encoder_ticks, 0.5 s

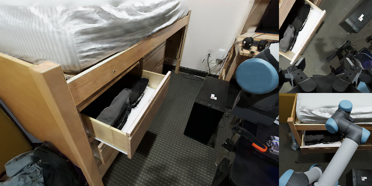R joints -204 -114 97 -73 -89 19, 330 3 46, 1 2 -100, -68 -73 -2, 85. Camera 135 693 0, 49 -63 -60, -78 -62 2
-278,745,3153,1220,1036,2259,85

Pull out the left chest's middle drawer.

-291,781,3150,1204,1051,2190,85
